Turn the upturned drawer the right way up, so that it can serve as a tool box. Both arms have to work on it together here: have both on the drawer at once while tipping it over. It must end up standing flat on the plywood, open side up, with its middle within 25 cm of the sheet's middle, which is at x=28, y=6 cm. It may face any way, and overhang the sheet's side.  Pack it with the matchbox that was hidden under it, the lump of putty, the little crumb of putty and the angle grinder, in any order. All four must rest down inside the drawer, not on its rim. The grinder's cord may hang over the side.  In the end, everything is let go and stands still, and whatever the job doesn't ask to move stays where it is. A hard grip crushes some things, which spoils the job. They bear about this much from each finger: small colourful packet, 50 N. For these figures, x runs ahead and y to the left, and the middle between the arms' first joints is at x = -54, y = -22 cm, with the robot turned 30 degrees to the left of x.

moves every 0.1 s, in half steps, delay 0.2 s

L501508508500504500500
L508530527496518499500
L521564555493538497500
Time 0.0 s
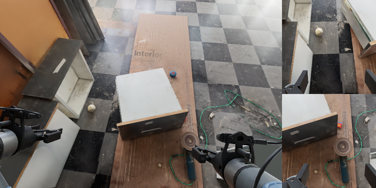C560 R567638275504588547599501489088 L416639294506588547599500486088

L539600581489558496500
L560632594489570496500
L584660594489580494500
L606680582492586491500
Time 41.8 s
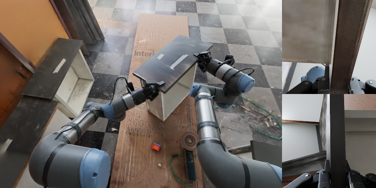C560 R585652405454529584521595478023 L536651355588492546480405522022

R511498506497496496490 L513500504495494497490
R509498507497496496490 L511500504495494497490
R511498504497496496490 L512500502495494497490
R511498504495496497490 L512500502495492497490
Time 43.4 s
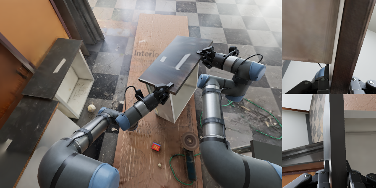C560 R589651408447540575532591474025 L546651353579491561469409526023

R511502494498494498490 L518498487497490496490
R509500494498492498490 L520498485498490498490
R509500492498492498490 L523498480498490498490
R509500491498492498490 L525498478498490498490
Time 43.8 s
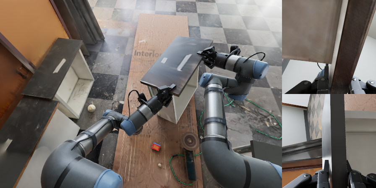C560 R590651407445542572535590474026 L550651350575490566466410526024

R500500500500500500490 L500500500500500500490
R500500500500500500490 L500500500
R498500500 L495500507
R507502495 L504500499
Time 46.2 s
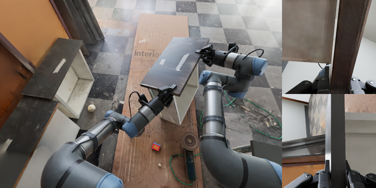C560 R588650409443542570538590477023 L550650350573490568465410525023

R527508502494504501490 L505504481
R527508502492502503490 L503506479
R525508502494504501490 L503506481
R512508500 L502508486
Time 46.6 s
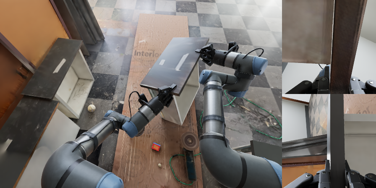C560 R588649410443542570537590477023 L550650350573490568465410525022

R506508501 L501508484
R511508502 L507504493
R510508500 L505506491
R514508498 L508506489
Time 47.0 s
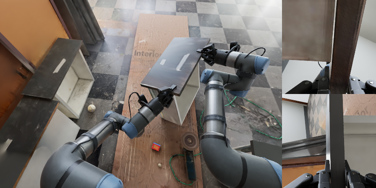C560 R589649410442542570537590476023 L549650350572490568464410525022

R510508500 L505504493
R510508500 L505504493
R510508500 L505504493
R510508500 L505504493
R510508500 L505504493
R510508500 L505504493
R510508500 L505504493
R510508500 L505504493498502500514
R510508500 L500500500500500500514
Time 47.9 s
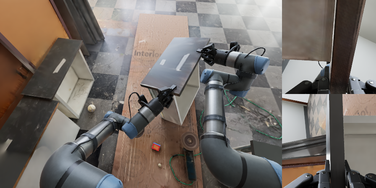C560 R590649410443542570537590476023 L549650349573490568465410525023

R510508500 L500500500500500500514
R510508500 L499500504500498500509
R510508500 L501502504
R510508500
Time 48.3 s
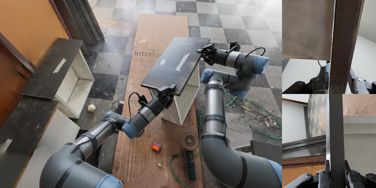C560 R590649410443542570537590476023 L549650349573490568465410525036

R510508500
R508508501
R508508501
R508508501
R508508501
R508508501
R508508501
R508508501
R508508501 L502500502500498502500
R508508501 L504500501502496502500
R508508501 L504498501503494504500
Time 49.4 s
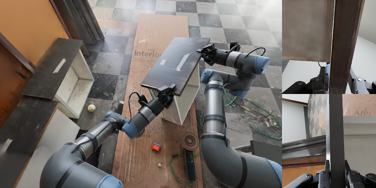C560 R590649410443542570537590476023 L549650349572491569465410525036

R508508501 L504498501503494504500
R508508501 L505498503501494504500
R508508501 L504496501
R508508501 L504494501502496502500
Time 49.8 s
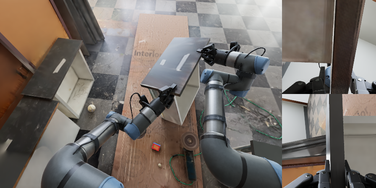C560 R590649410443542570537590476023 L550651350570492571466409523036

R508508501 L504494501503494504500
R508508501 L504496501503494504500
R508508501 L504496501501494504500
R508508501 L504494501500494502500
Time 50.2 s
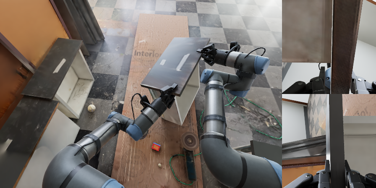C560 R590649410443542570537590476023 L551650350568492573467408521036

R508508501 L504494501500494502500
R508508501 L502494502
R508508501 L500496500502498502494
R508508501 L500496500502500500494
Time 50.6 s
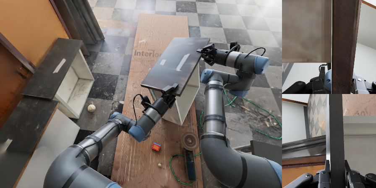C560 R590649410443542570537590476023 L552650351565493575467408520036

R508508501 L500498498500500500494
R508508501
R508508501
R508508501
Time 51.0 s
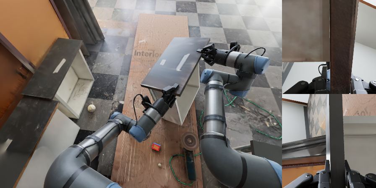C560 R590649410443542570537590476023 L552650351565493576468408520030

R508508501
R508508501
R508508501
R508508501
R508508501 L500500500500500500470
R508508501 L500500500500500500470
R508508501 L500500500500500500471
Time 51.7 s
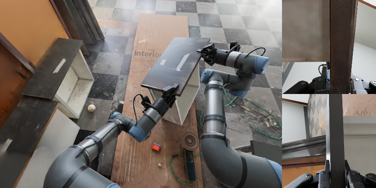C560 R590649410443543570537590476023 L552650351565493576467407520030

R508508501 L500500500500500500479
R508508501 L500500500500500500479
R508508501 L500500500500500500479
R508508501
R508508501
R508508501
R508508501
R508508501
R508508501
R508508501
R508508501
R508508501
R508508501
R508508501
R508508501
R508508501
R508508501
R508508501498500500516
R508508501498500500516
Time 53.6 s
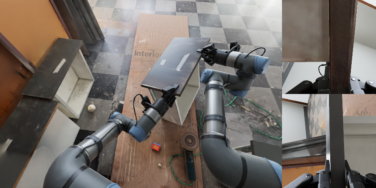C560 R590649410443543570537590476023 L552650351565493576467407520022

R508508501498502500516
R504504499498502500509
hold
R498496498
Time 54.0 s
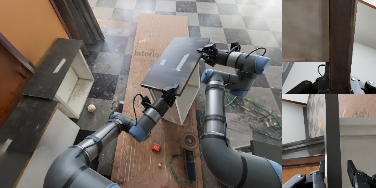C560 R591650410443543570537589475039 L552650351565493576467407519022

R498496498
R498496500
hold
hold
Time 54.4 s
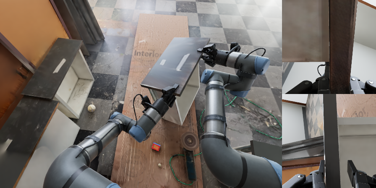C560 R591651410443543570537589474039 L552650351565493576467407519022

hold
R495500495500496502500
R489502492501494504500
R486502490501492504500
R489506492501496504500
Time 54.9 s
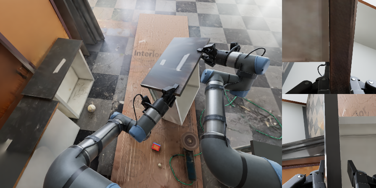C560 R590650409442543569536590475039 L552650351565493576467407519022

R491504493501496504500
R491504493501496504500
R491502493
R493506495500496502500
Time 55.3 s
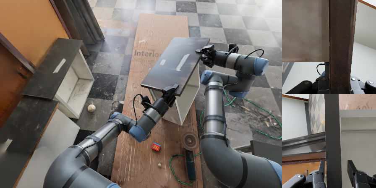C560 R588651408439541568535591477039 L552650351565493576467407519022

R493506495
R493500495500496502500
R495506497
R493502497500496502500
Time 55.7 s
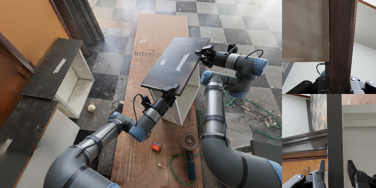C560 R586651407437540567534591478039 L552650351565493576467407519022

R495502497
R495502497500496502500
R498506498
R496504499
